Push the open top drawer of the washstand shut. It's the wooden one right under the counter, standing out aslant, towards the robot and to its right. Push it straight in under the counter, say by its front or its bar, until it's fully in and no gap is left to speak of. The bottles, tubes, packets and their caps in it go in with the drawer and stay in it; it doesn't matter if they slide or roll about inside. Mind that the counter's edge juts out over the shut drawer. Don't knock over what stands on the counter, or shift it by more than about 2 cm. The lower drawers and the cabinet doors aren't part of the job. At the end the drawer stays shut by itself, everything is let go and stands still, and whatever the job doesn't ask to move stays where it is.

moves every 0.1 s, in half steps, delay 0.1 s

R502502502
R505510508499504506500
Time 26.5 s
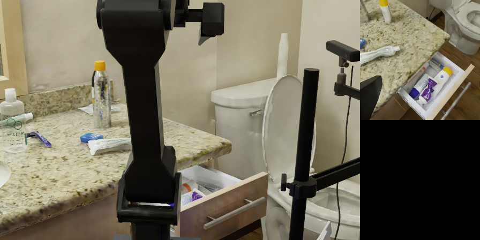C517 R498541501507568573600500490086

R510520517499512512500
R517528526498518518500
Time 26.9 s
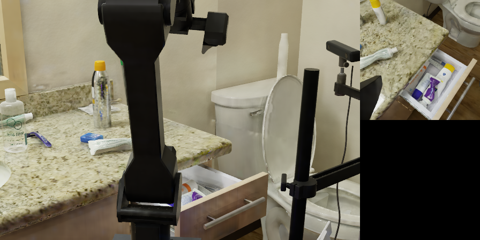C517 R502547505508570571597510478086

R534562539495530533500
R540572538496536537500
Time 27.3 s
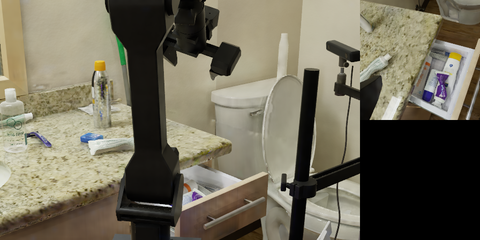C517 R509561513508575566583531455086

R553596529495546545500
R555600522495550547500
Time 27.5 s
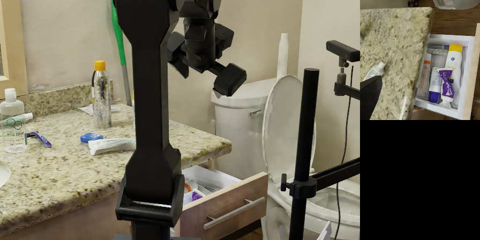C517 R514571515507578563569541441086

R556606516495552549500
R555610508495554549500
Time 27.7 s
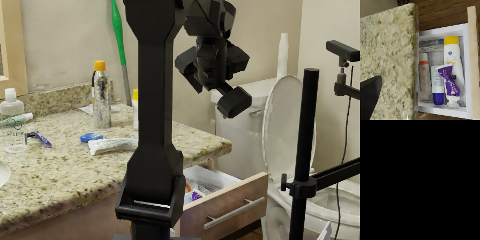C517 R519582517506580560549550428086

R552610501495554547500
R549610491495554547500
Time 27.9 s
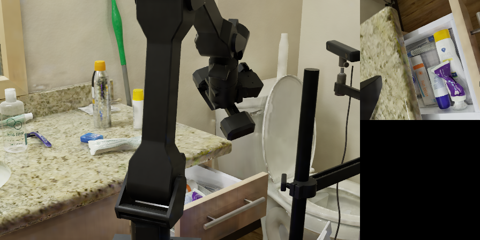C517 R524593517505582557525554420086

R548608483497554545500
R542606477497552545500
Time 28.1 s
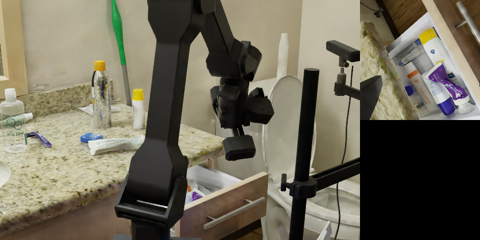C517 R529604515503584554501554416086

R537598474496552541500
R533590470496550539500
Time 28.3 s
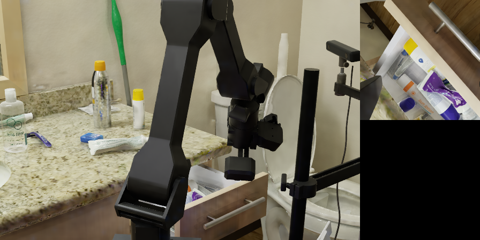C517 R532614512501585553478551417086

R525584469496546537500
R521574468497542532500
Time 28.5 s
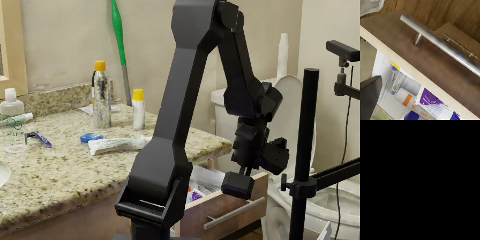C517 R535623509499586551458546422086

R515564470497536528500
R513552472499530524500
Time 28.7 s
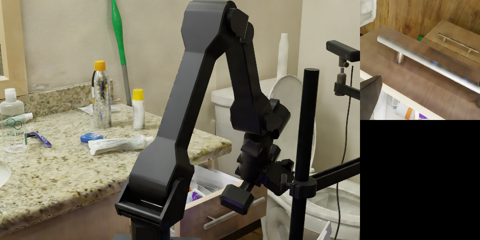C517 R536629506498587550443540428086

R508542479498524520500
R504530485499518514500
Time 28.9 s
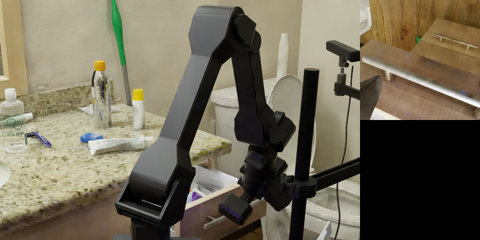C517 R537634503496587549434535433086

R503518492499512508500
R502506498
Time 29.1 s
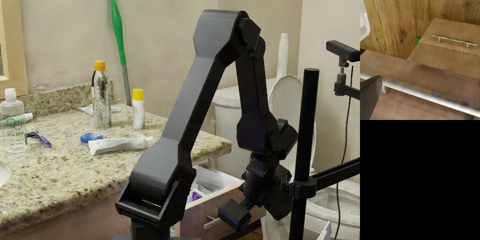C517 R537636502495587549430532436086

hold
R500496504
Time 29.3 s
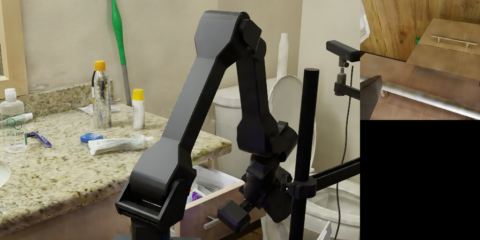C517 R537636502495587549429532437086

R502496502
R502496502
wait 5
R494510505500498500460
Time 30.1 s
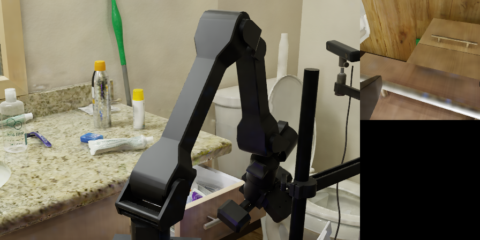C517 R537636502495587549429532437086

R491518511502498500460
R485524514500496500460
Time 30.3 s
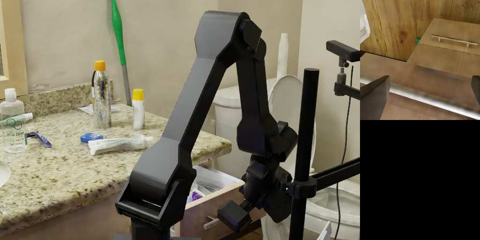C517 R537638503495587549430532436049

R491518509500498502460
R489516511500498502473
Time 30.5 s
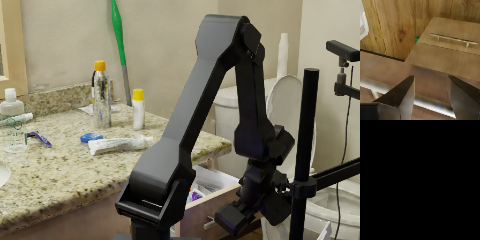C517 R535640504494587549431532435014

R487518513500500502487
R483518514
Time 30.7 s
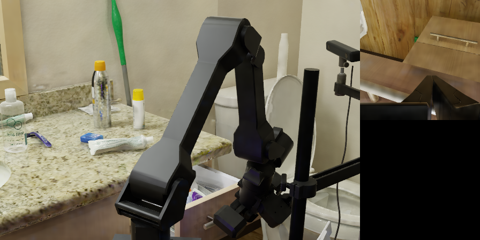C517 R534641505493587549431532435000

R484514516498500504500
R484510518
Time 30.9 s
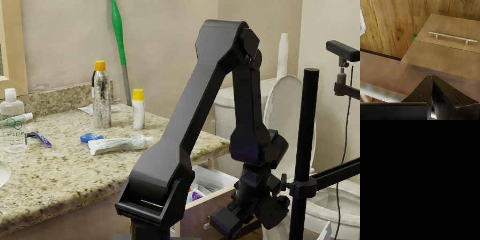C517 R533643507493587549430531435000

R484504520500498504500
R483504514
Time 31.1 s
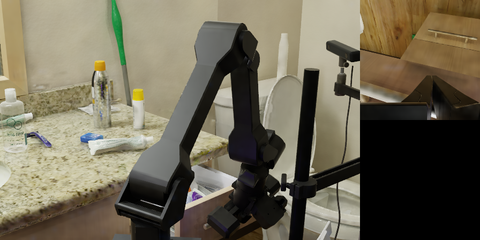C517 R531643509492587549430530435000

R482502516
R478502520502498502500
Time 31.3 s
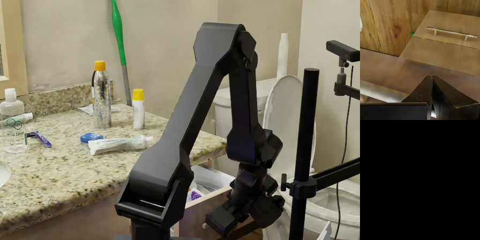C517 R530643510491587549430530435000

R478502522504498504500
R482502520
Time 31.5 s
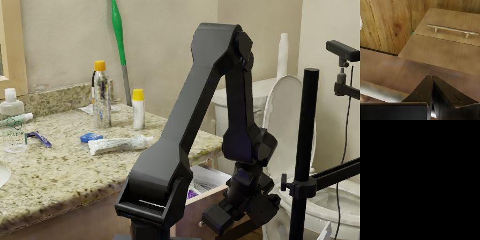C517 R528643512490586550430530435000

R480502520
R478502518502498502500
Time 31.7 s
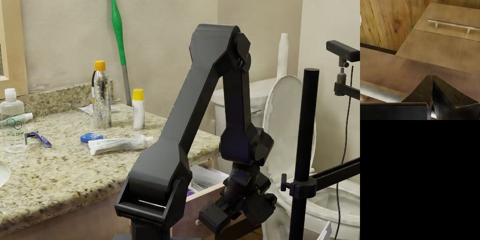C517 R526643514490586550430530435000

R478502520
R480502520502498502500
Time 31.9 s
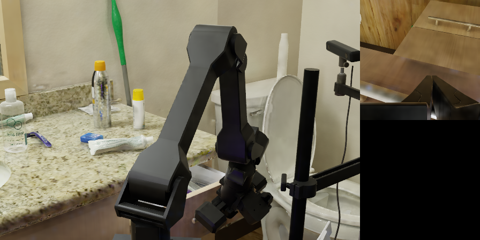C517 R524644516489585551430530435000

R478500522502498504500
R480500522504498504500
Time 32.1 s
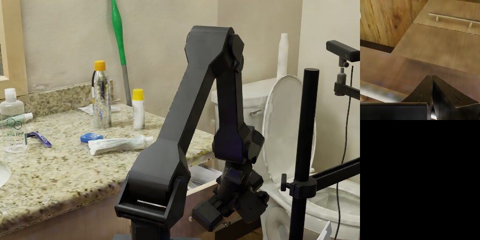C517 R522644518488585552430530435000

R480500520
R480502518
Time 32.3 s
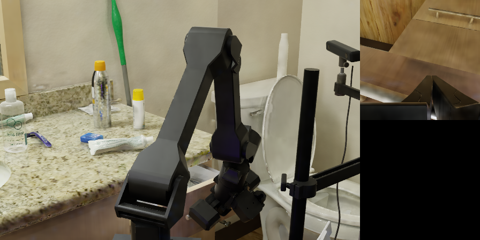C517 R520644520487584553430530435000

R480502520502498502500
R478502520504498504500
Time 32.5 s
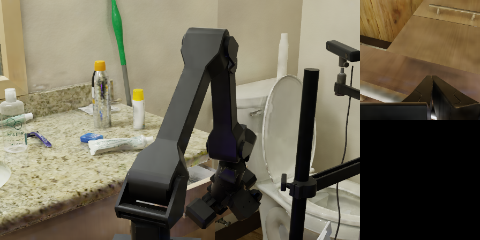C517 R519644522487584553431531435000

R478500522
R480502520
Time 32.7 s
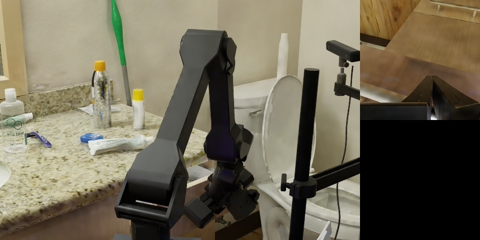C517 R517644524487583554430531436000

R478498524504498502500
R476500525504496504500
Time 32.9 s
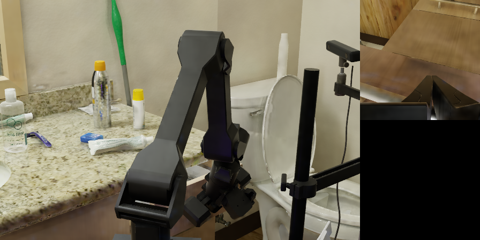C517 R516644526487583554430531436000

R474500525504496504500
R478498522
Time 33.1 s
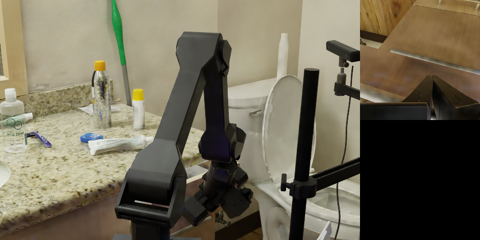C517 R514644528485582555430531435000

R476500521502498504500
R474500523
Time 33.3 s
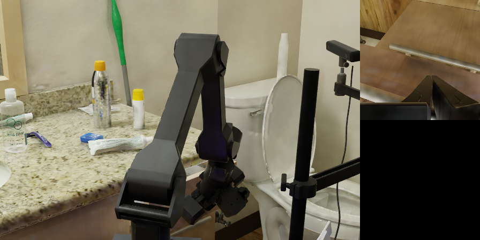C517 R512644530485582556430531435000

R474500523504498504500
R476500521
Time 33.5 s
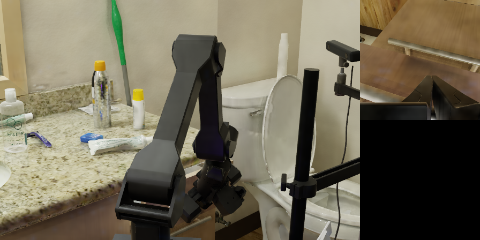C517 R510644532484581557430531436000

R480500518502498502500
R484500516502498502500
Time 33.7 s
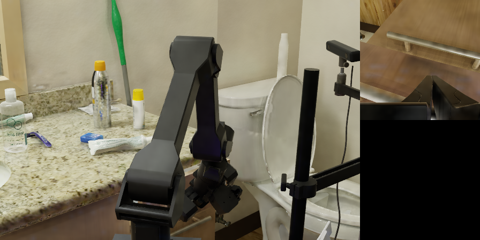C517 R508644534483580557430531435000

R486500516
R485500514502498502500
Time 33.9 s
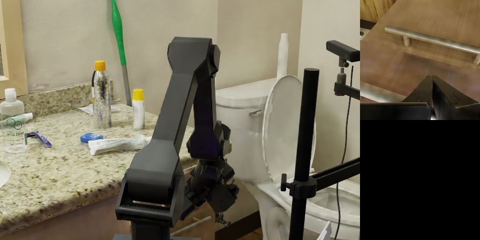C517 R506644536482579558431532435000

R487502511
R489502509
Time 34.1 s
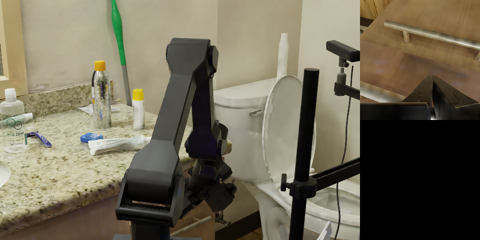C517 R505644537481579558431532435000

R493502507500498502500
R491500507
